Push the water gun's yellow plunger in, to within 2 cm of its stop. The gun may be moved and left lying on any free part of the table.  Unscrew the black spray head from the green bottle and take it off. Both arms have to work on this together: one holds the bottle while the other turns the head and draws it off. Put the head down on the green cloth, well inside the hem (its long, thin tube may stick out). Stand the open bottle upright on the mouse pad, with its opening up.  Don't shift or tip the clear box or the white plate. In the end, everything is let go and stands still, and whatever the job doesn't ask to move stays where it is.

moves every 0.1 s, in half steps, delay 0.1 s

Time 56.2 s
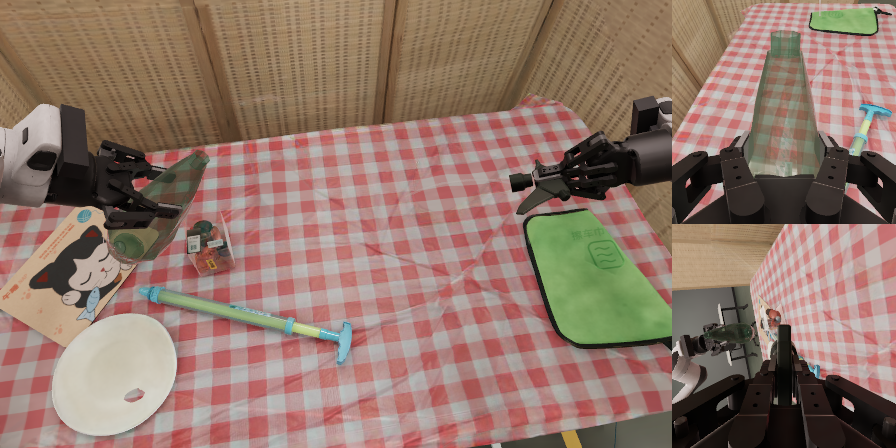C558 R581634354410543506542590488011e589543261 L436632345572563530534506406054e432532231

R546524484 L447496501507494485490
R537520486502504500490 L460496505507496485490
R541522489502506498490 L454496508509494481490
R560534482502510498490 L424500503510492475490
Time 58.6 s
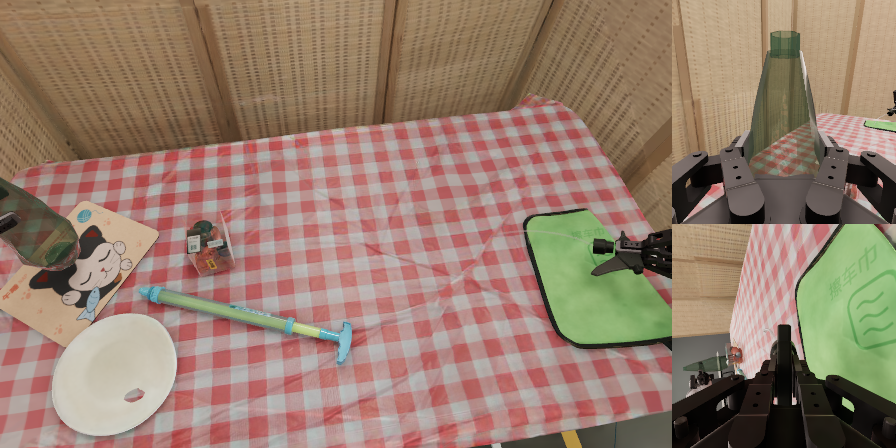C558 R629672343416543533540590484011e612563268 L372640345578497562562499422054e390562249

R501532492 L496534499
R503516494 L496520501
R503510496 L498512502
R501514496 L500514500
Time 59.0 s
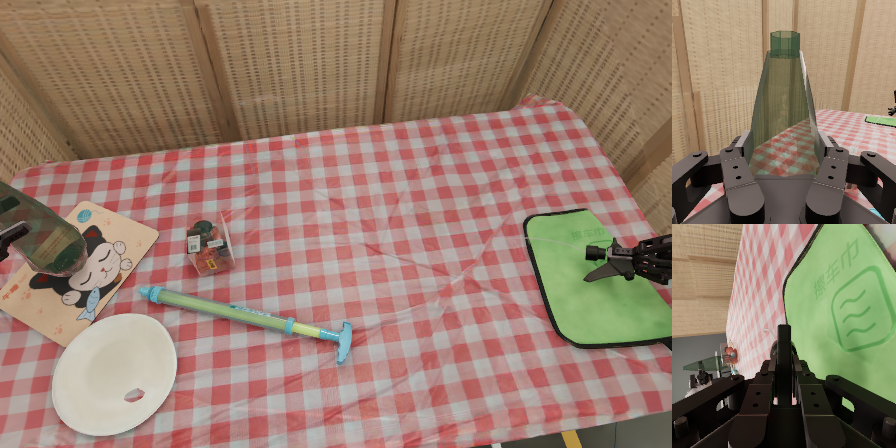C558 R628677343416543533540590484011e614567270 L372646345578497562562498422054e388565251

R501516494 L500514502
R503514494 L498514502
R503512494 L498514502
R501508496 L500510502
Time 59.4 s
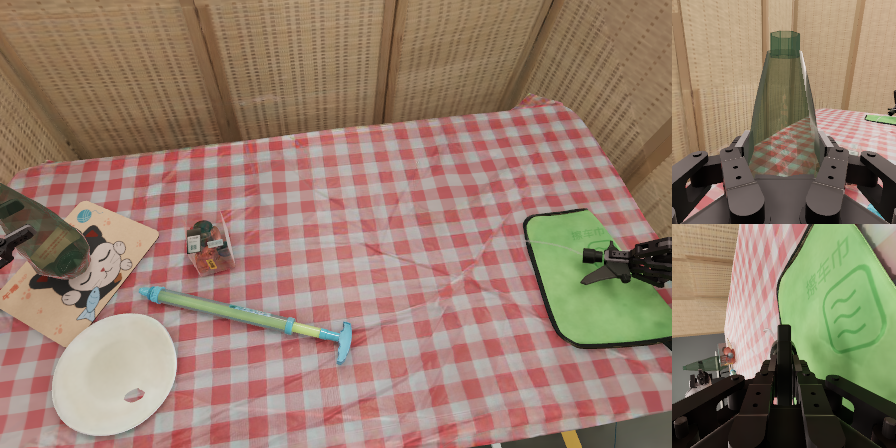C558 R628680343416543533540590484011e614568271 L372649345578497562562498422054e388567251

R501504496
R501500496
R503500494
R501500494
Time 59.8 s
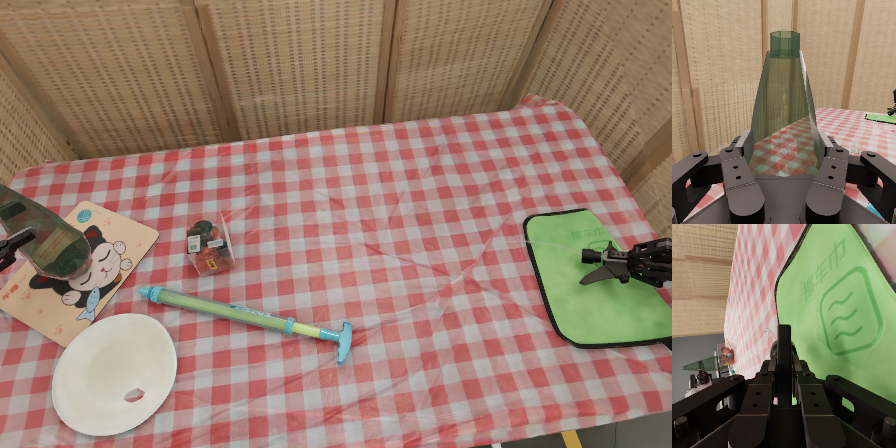C558 R629681343416543533540590484011e615569271 L372650345578497562562499422054e387568252

R501500494
R499500494
R499500496
hold
hold
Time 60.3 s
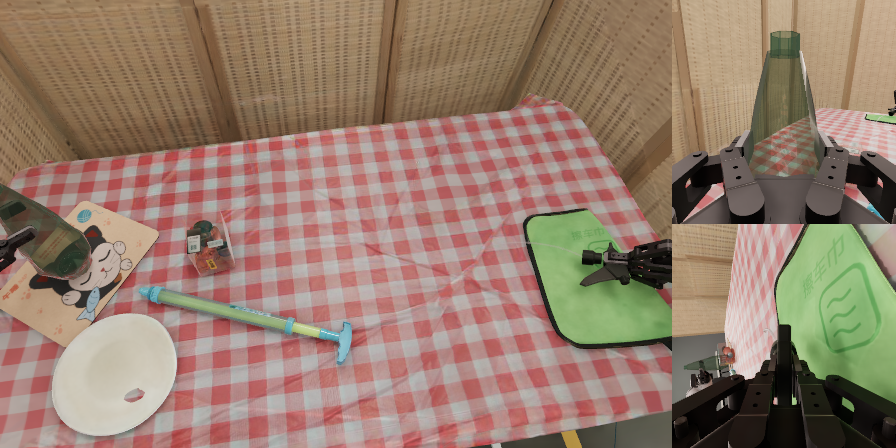C558 R629681343416542533539591484011e615569271 L372650345578496562562499422054e387568252

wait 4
R500506500 L498506500
R500512500 L498512500
R500512500 L500512500
R502514500 L502510500
R502514502 L500510500
R502512502 L500510500
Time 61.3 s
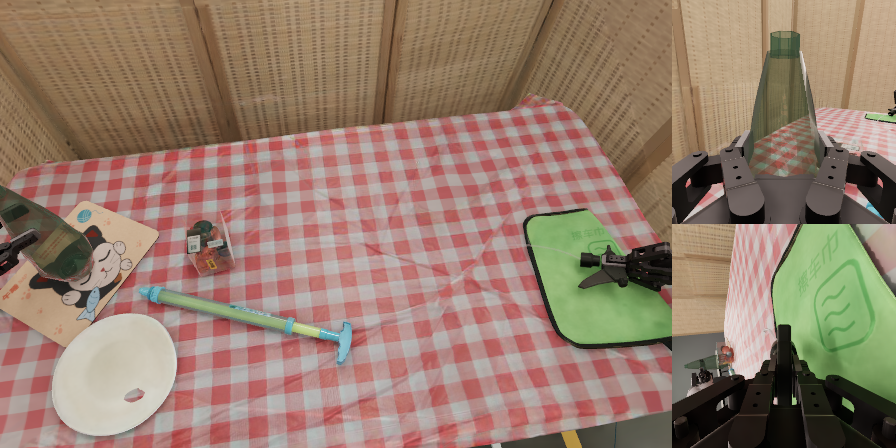C558 R628683342415542533539591484011e616570271 L372652345578496562562498422054e386570252

R502508502 L500512500
L500512500
L500514500
R500500500 L500500500
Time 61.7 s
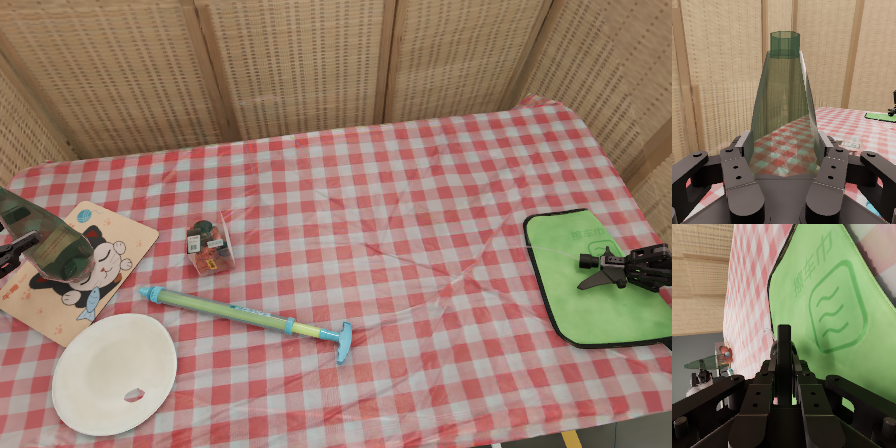C558 R629684342415542533539591484011e616571271 L372653345578496562562498422054e386571252

L500500500500500500490
hold
hold
R500500500500500500516 L500502500500500500531
R500500500500500500516 L500502500500500500531
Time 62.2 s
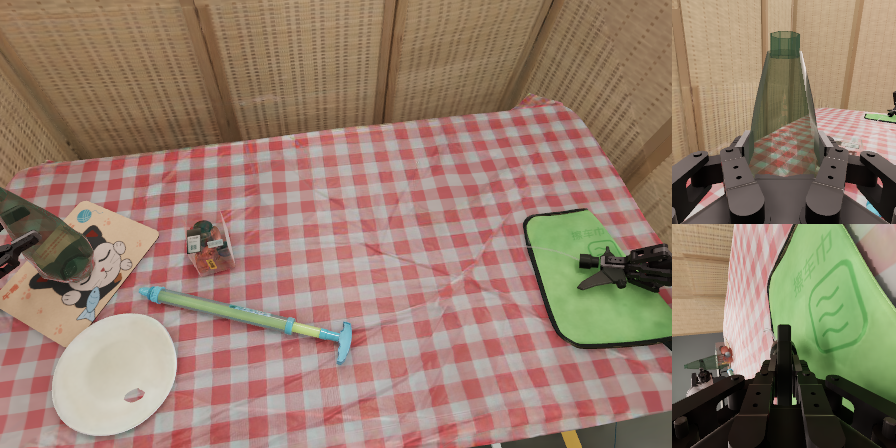C558 R629684342415542533539591484011e616571271 L372653345578495562562498422054e385571252

R500500500500500500515 L500502500500500500531
R500500500500500500507 L500502500500500500524
L500500500500500500515
L500500500500500500507
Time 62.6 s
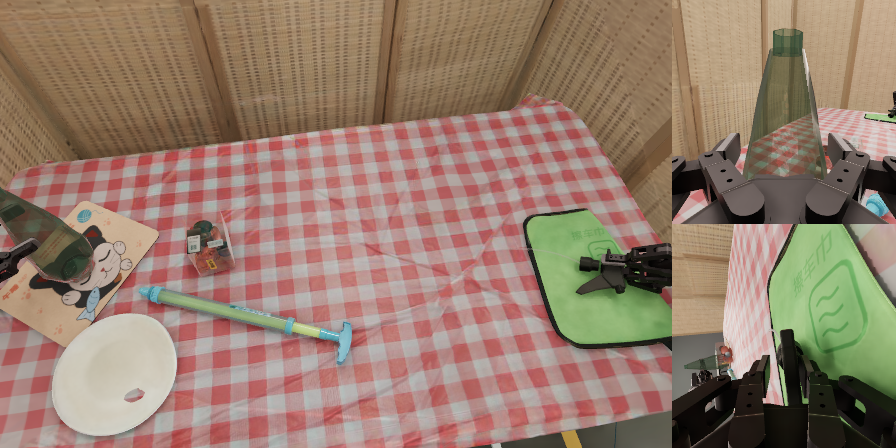C558 R629684342415542533539591484027e616571271 L372653345578495562562498422081e385571252

hold
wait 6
R517500493 L486496487
R535498486 L470494476
R548498482 L459488466
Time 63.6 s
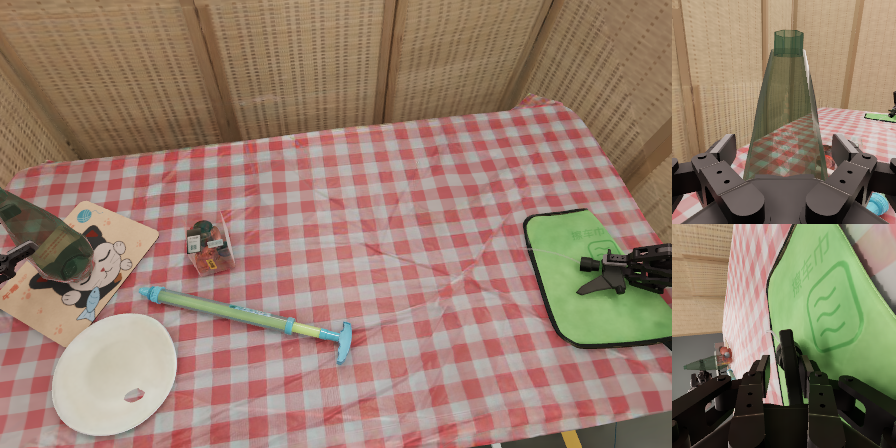C558 R631684342416543533540590484027e617571271 L370653344578496562562498422085e385571252

R546498482 L459484466
R539482485 L466472472
R537464484 L468458476
R535434484 L468448474
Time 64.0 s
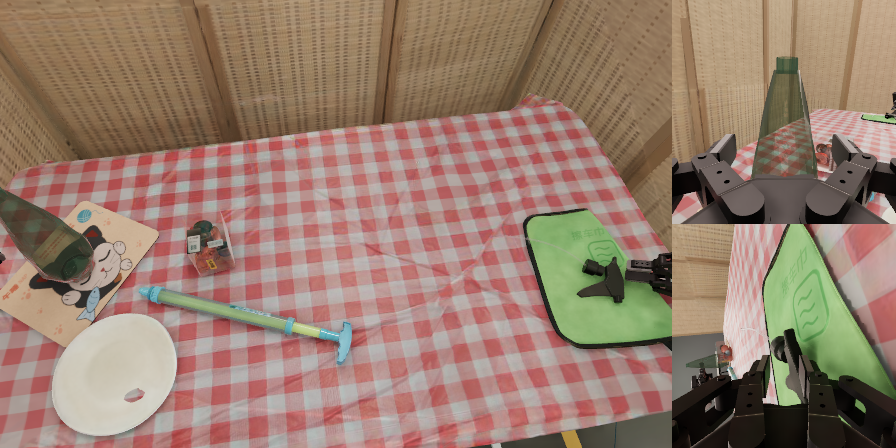C558 R640681338416542533539591484027e620573269 L362649337578495562562498422085e383571248

R531420485 L468446474
R514450492 L484470485
R502488498 L499494496
R494514499 L508506503
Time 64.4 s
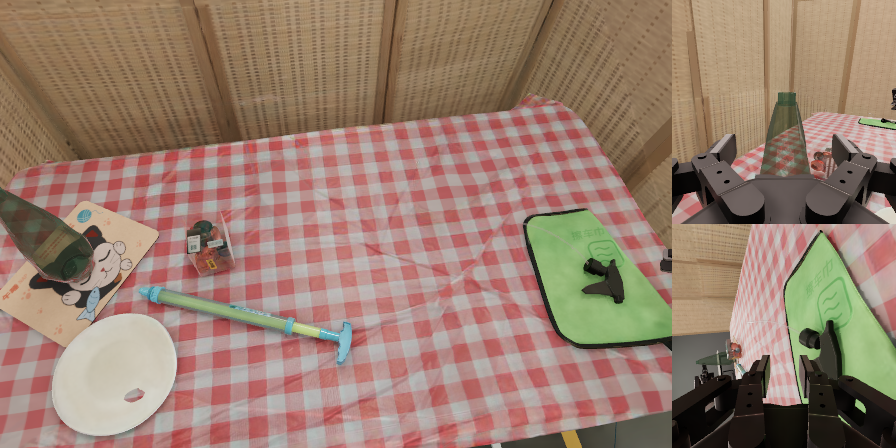C558 R645669336416542533539591484027e620568265 L356640333578495562562498422085e383567245

R498508500
R502496500 L496498499
hold
hold
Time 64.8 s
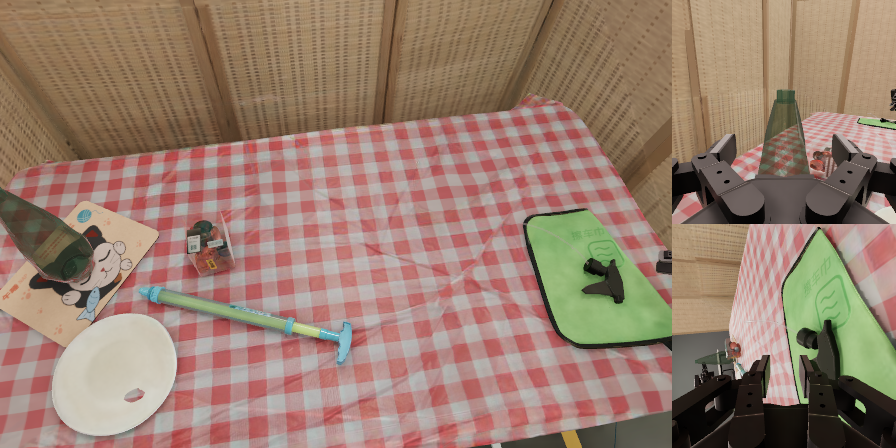C558 R644670336415542533539591484027e620569265 L357641333578495562562498421085e383568245

hold
hold
hold
hold
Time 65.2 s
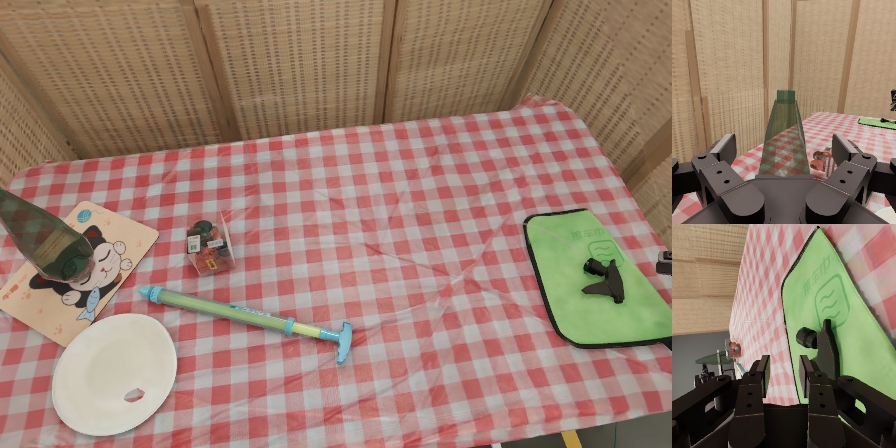C558 R644670336415542533539591484027e620569265 L357641333578495562562498421085e383568245

hold
hold
hold
hold
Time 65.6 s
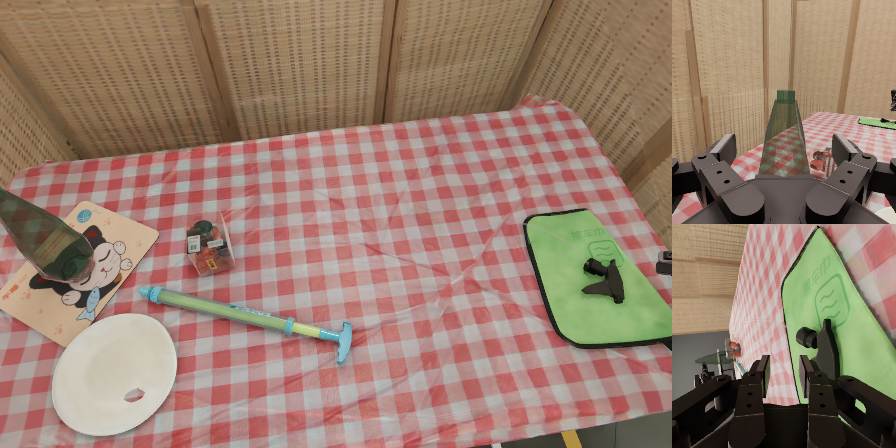C558 R644670336415542533539591484027e620569265 L357641333578495562562498422085e383568245

hold
hold
hold
hold
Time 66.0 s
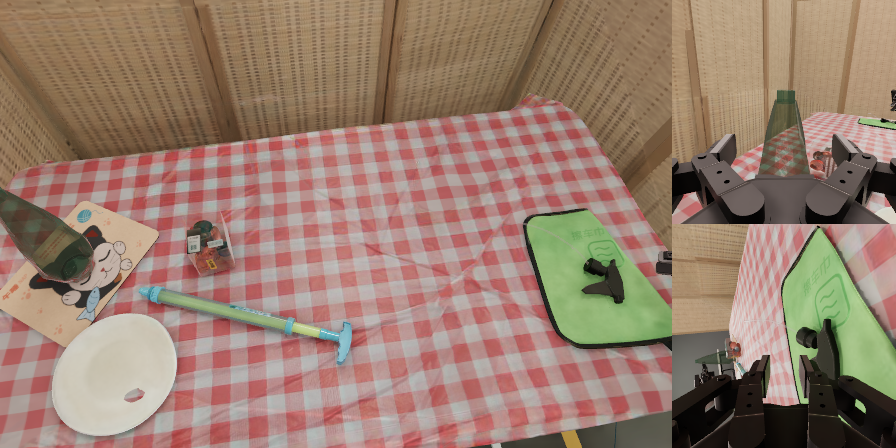C558 R644670336415542533539591484027e620569265 L357641333578495562562498422085e383568245

hold
hold
hold
hold
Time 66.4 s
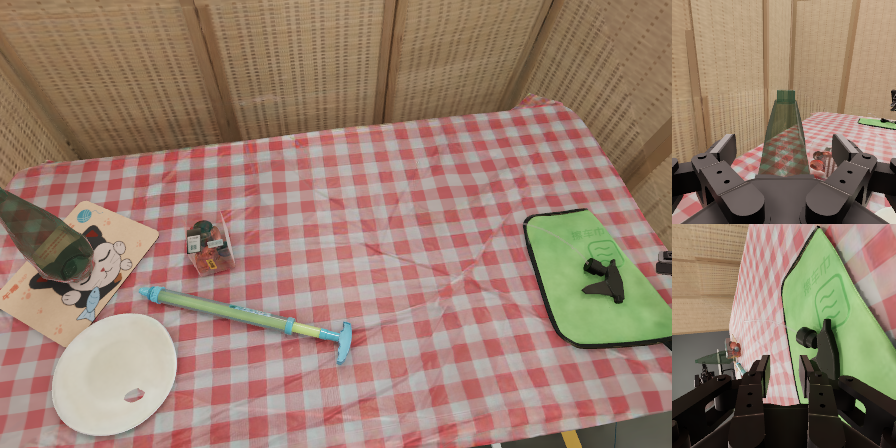C558 R644670336415542533539591484027e620569265 L357641333578495562562498422085e383568245

done
